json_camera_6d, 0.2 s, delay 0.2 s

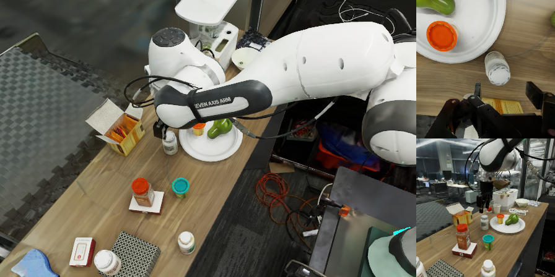R -123 -33 894, -12 52 85, -32 79 -53, 64. Camera 851, 0 -56 -83
{"arm": {"position": [-0.123, -0.033, 0.894], "rotation": [0.941, 0.330, -0.070, -0.316, 0.787, -0.529], "gripper": 0.064}}

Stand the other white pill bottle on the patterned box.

{"arm": {"position": [-0.124, -0.007, 0.931], "rotation": [0.941, 0.329, -0.075, -0.317, 0.786, -0.530], "gripper": 0.064}}
